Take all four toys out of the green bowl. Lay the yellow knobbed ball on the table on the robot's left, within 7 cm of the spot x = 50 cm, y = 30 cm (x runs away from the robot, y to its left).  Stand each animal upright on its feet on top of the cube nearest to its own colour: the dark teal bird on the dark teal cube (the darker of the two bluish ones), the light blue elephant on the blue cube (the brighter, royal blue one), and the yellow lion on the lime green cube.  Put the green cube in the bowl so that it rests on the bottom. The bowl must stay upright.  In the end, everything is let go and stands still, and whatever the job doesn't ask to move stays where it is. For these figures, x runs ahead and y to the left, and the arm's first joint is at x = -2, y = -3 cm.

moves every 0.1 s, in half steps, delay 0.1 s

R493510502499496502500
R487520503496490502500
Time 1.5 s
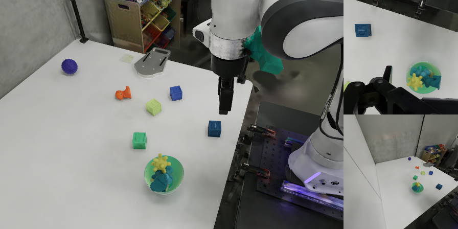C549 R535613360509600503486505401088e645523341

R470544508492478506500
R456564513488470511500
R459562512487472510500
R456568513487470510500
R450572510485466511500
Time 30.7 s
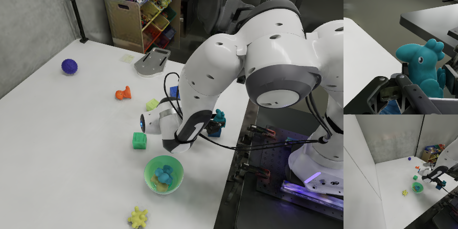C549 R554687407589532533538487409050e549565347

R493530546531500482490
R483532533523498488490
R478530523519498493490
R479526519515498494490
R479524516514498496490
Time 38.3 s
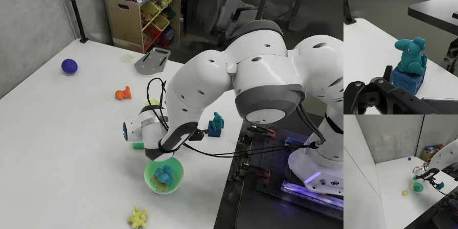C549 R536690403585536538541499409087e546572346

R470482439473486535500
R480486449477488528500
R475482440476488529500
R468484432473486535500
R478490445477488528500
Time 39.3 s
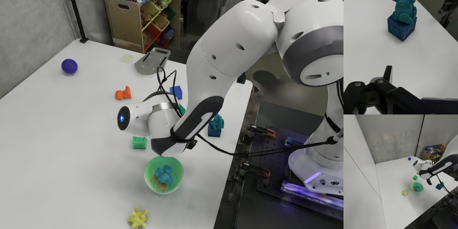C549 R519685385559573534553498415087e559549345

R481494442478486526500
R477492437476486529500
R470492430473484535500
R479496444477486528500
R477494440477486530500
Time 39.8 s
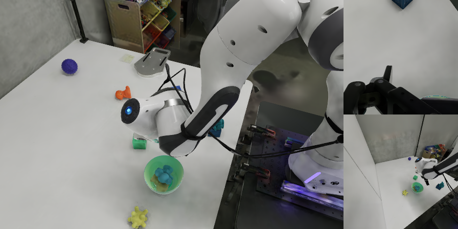C549 R511684376543586529558499418087e565542345

R470496433475484534500
R480498446478486526500
R478498442478484529500
R469500435475482534500
R480500446480484527500
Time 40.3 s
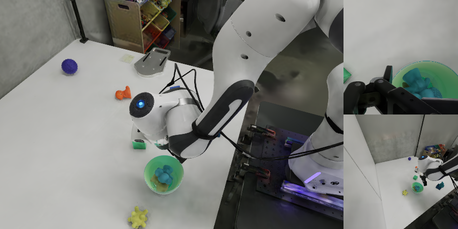C549 R502684365522596520563502422087e571537346

R482504446480484527500
R480508449480484527500
R480510449481484529500
R491508464486488520500
R501516477491490514500
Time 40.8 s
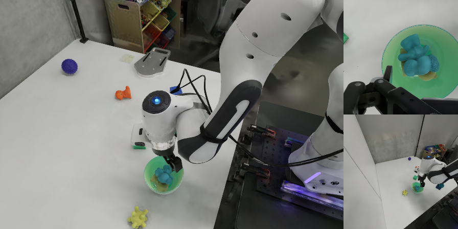C549 R495685355503599509566505425087e572536347

R504522485492490509500
R506528490494490508500
R505532491495490506500
R504534493496490507500
R504534493498490506500
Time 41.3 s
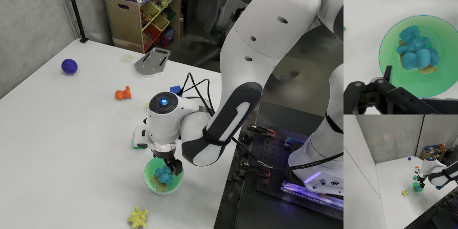C549 R493687353498600506567506426087e572536348

R505534491496490505500
R505532491496492505500
R504526493496492505500
R504520495497492503500
R504516495497492503500
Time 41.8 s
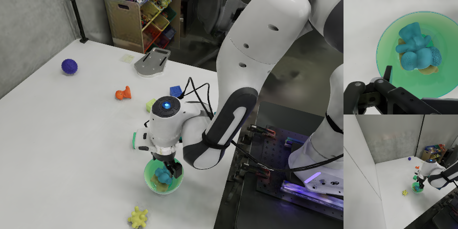C549 R493691353496600505567506426087e569538348

R504512495499492504500
R504512495500492503500
R507512495499492502500
R508510496499492502500
R507508495
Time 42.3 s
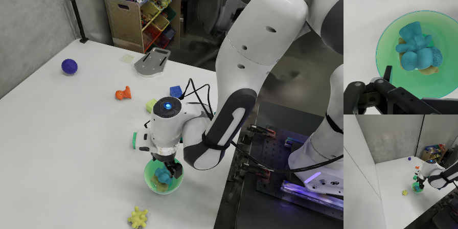C549 R493692352495600504569506428087e569539349

R504504498
hold
hold
hold
hold
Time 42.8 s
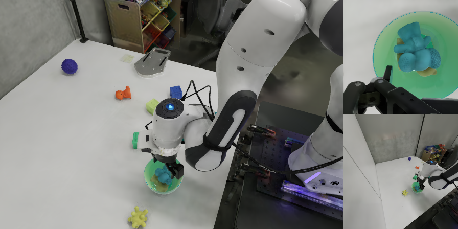C549 R494693352494600504570506429087e568539348

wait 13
R498506499500502500500
R498514499503504500500
R498534499
R497552500504506501500
R496566502503506503500
R495570506
R491560508
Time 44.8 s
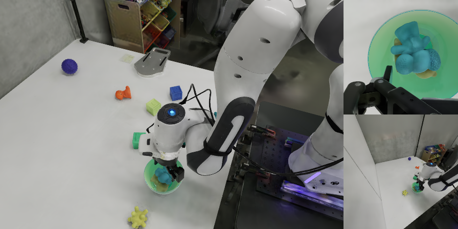C549 R494697351494600504570507428087e566541347

R488552508
R486544507
R486538507
R489534507
R489532507
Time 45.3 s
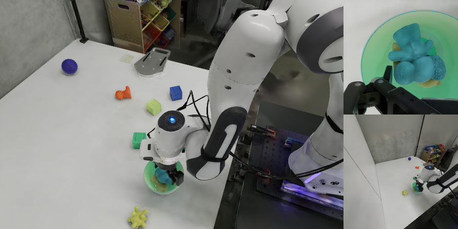C549 R494704352494600505569508428087e561546347

R492534506
R492534506
R492532506
R492528506
R492522506
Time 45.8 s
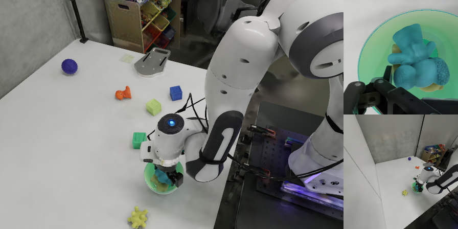C549 R494707352494600505569508428087e559548347

R492518506
R493516505
R493516505
R496514505
R496510505
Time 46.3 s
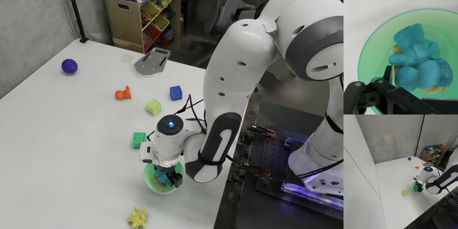C549 R493708352493600505569508428087e558550347

R497506503
hold
hold
hold
hold
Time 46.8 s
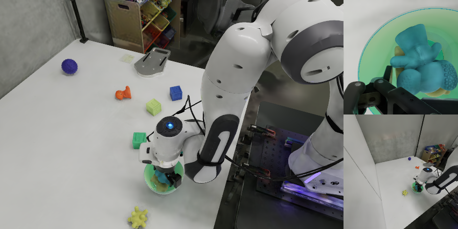C549 R492710353493600505568508427087e557551347

hold
hold
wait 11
R503498500498500499460
R503498500500500497460
R503498500500500497460
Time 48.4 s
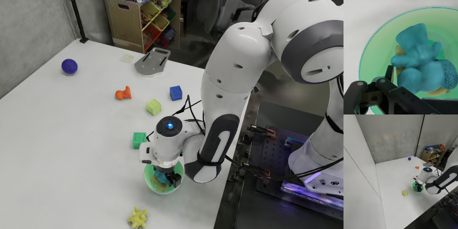C549 R492710353493600505568509427080e557551347

R504500498500500497460
R506502499500500497460
R506502499500500497460
R506502499500500497460
R506502499
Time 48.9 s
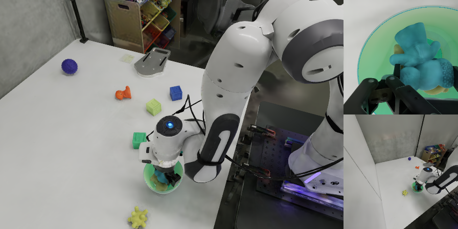C549 R492709353493600505568509427068e558551347

R504502498
hold
hold
R504494498
R508486499
R507460498
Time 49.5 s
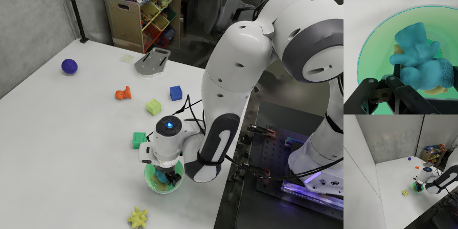C549 R493709353494600505568508427068e558550347

R504432498
R499392502497500503490
R499358504496502505490
R503370531491506508490
R507394558485510511490
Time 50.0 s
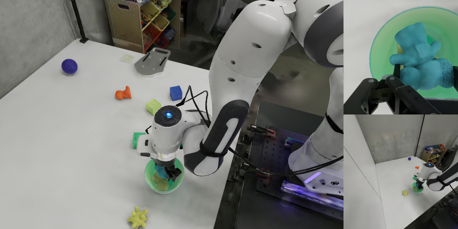C549 R493699352495600505568507427068e564543348

R513424578480512515490
R512454567484510513490
R509470570484510513490
R503476568484512516490
R500478575482514519490
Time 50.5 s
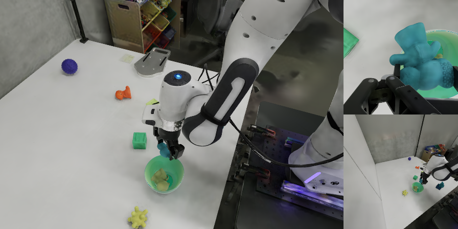C549 R495684366490599495561503421068e576534360

R495480566486510517490
R495482574487512518490
R494482579486512520490
R495482587485514521490
R494486576489512517490
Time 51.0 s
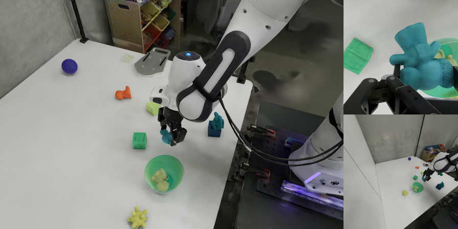C549 R497681379482597485554497416068e582533370

R496492580489512517490
R494496579486514517490
R492496585483514517490
R488498573484512516490
R484500578483512514490
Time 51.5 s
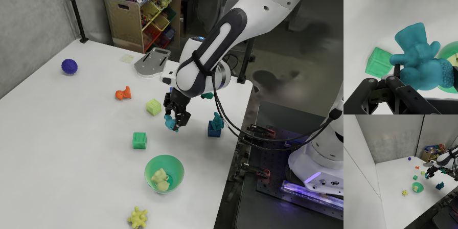C549 R500678395473594479547494412068e588533380

R483500580482514516490
R481500588480514517490
R481502576482512516490
R482504581482514516490
R482504584480514517490
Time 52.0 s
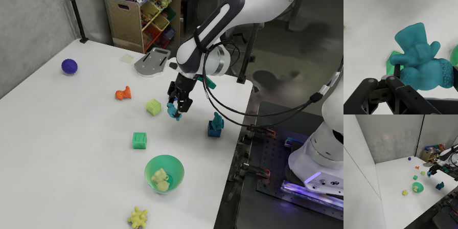C549 R501678409465590473540488409068e593536389

R481502591481516520490
R482504578483514517490
R481506583483514517490
R481506586482514519490
R482506597481516520490
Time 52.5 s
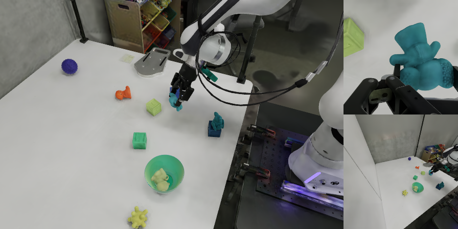C549 R503677423457584467533481408068e598540398

R484508585485514518490
R485510589483516517490
R486514592482516519490
R486514601482516519490
R487514588486514517490
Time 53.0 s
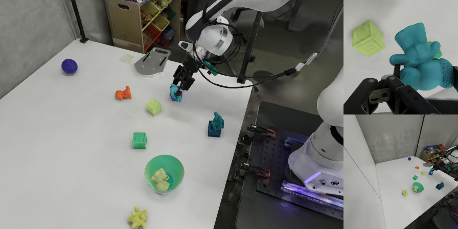C549 R503677437448577462527473408068e602546407

R488516592483516517490
R486518595482516519490
R487518603481518520490
R487520591484516516490
R487524593483516517490
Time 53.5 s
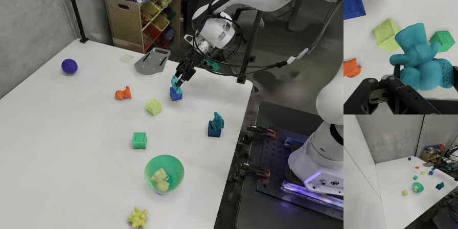C549 R505677452439568459522465409068e606554414

R487528593482518516490
R486528595482518516490
R487530591483518514490
R485540571487516513490
R485546552489512509490
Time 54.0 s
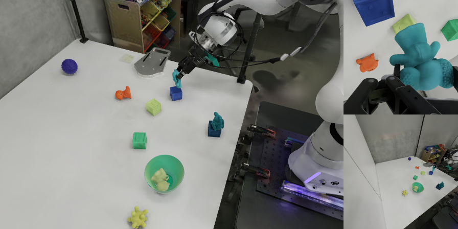C549 R506680466432560458518459411068e608565421

R483548536491510508490
R484544528492508506490
R485540524493508505490
R488536524496508505490
R488534524497506503490
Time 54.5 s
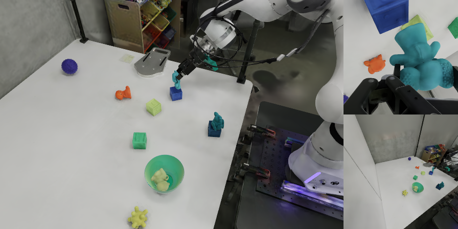C549 R505685470429556458517455412068e609573425

R489534522497506503490
R489534522497506503490
R490530518497506503490
R492526516
R491522514
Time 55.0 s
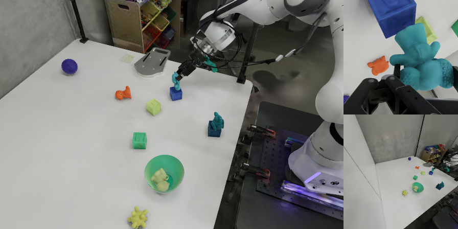C549 R505688472427555458516454412068e609576426

R491518514
R491516514
R491516514
R492516509
R492514506
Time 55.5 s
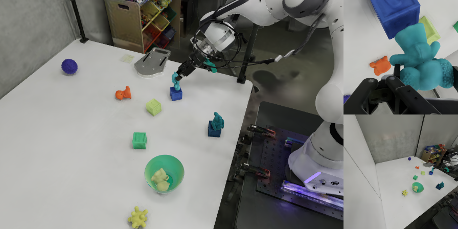C549 R505689473427554459515454413068e608577426

R495508503
hold
hold
R503496500
R504498498
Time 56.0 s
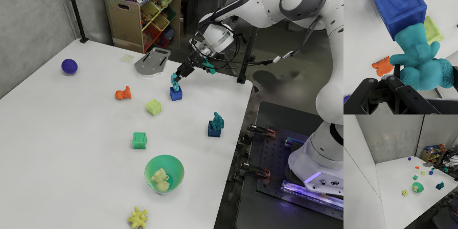C549 R504691474426554460514454412068e607579426

R504498498
R503498497
R499500492501500498490
R496502489
R496502486
R497506487
R499510492
R499514494
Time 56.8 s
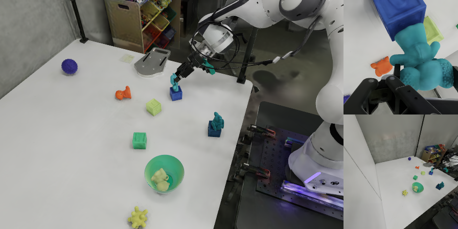C549 R503691473426554459515454412068e607579426

R501518496
R500522497
R500524497
R498526499
R497526500
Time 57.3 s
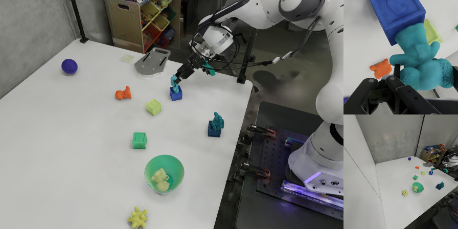C549 R504692472426553459515454413068e607580427

R496522505
R497520503
R497520503
R497520503
R497520503
R497520503
R497518503
R497518503
R495520506505502494490
R491522508505504491490
R492526509505504491490
R500500500500500500490
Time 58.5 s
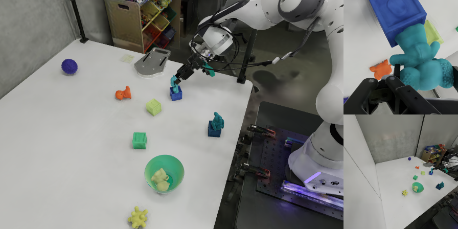C549 R503693472426553458516454413068e606581427

R500500500
R503498500
hold
R503500500500500500520
R503500500500500500520
R503500500500500500520
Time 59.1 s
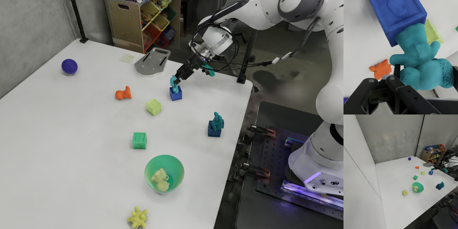C549 R503693472426553458516454413071e606581427

R503498500500500500513
R502496501500500500505
R502496501
R502496501
R502496501
R500496500
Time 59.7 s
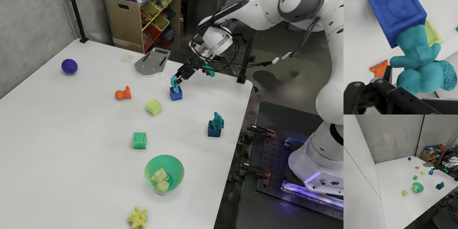C549 R503694472426553458516454413088e606581427

R498496499
R498496499
hold
R510492503
R519488508
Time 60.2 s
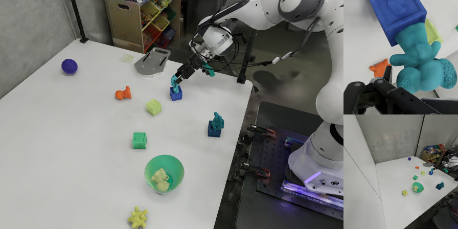C549 R503693472426553458516454413088e607580427

R540464520500500497500
R559442529499502494500
R555408496496506486500
R547382459494510476500
R529390418492510472500
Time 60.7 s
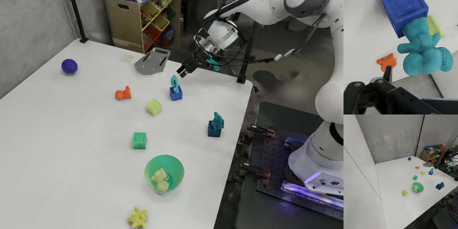C549 R508688477425554461514455412088e610577426

R517406395493512471500
R513430388496514471500
R516460412496514476500
R516472415496516476500
R514476415497518479500
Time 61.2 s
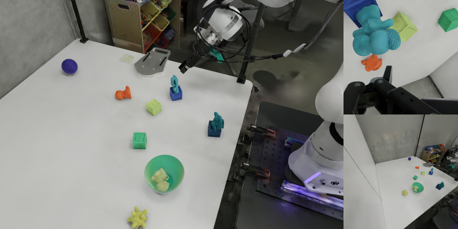C549 R509671464432562462505452413088e610555416

R510474407496520476500
R510478425498516480500
R507476423498516480500
R505476419498518480500
R503478409499520479500
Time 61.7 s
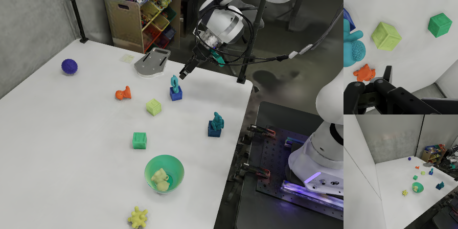C549 R509668450436569465494451413088e608544406

R506482427500518482500
R506482424500518482500
R506484421500520482500
R505484413501522480500
R505488431501518483500
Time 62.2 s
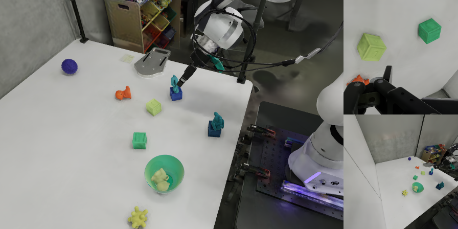C549 R507666434441575469482451415088e604535395

R505488429501518483480
R505488426501520483480
R502490416501522480483
R504490433501520483493
R502490429503520484500
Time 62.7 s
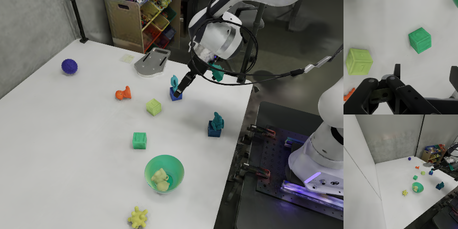C549 R506665419447580474471454416067e601530385

R502492426503522484500
R501496418501524483500
R503496437502520486500
R501496433503520487500
R500498432503522487500
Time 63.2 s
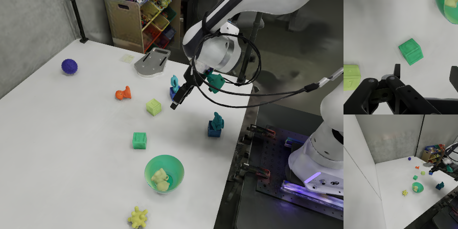C549 R504665404453585478461457418067e599527376

R498502421503524484500
R500500438503520487500
R500504435503520487500
R501506433504522485500
R499510423504522485500
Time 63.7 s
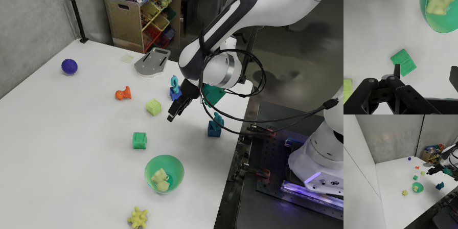C549 R502667390458589483450462422067e596526369

R500508440505518488500
R499512439505518488500
R499516442506522487500
R497522432504524485500
R498518446503520490500
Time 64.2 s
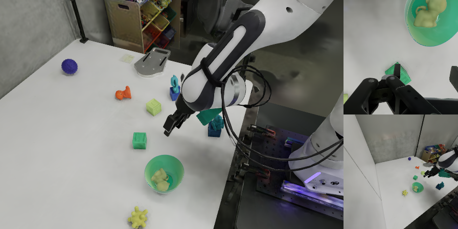C549 R500669376464593489441468426067e592526364

R496526442503520490500
R494534445505522488500
R490542437506524487500
R491536451505520491500
R489546454504520493500
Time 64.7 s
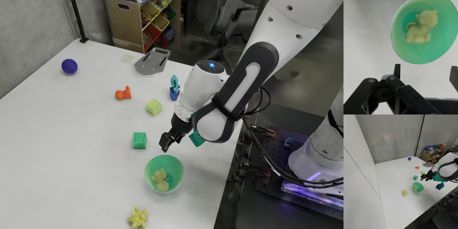C549 R499674363471596494432475431067e587527356

R485556462505522491500
R481562466505522491500
R479558472506520492500
R477558484504516495500
R477552499504514498500
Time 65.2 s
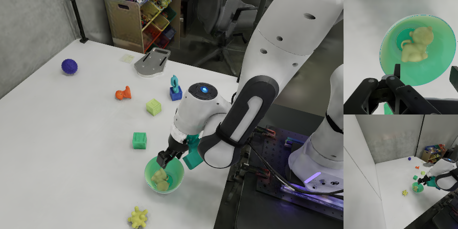C549 R498683353477597498425481437067e579531348

R478548510504512498500
R480542515504510498500
R483534512503510500500
R482528509502508501500
R484526507502508501500
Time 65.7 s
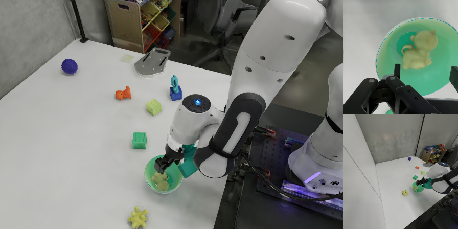C549 R497690352479598501423484439067e572536345

R485524506502508501500
R486524504502508501500
R487520503502508501500
R487516503502508501500
R489510504502508501500
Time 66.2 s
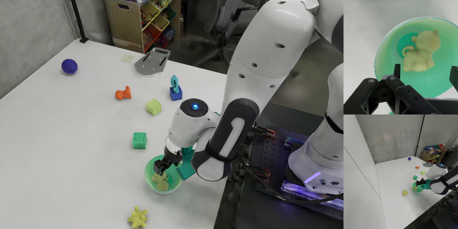C549 R496693352480598501422485439067e569538345

R491506505502508501500
R491504508502508501500
R491504508502506501500
R492504506
R495504503
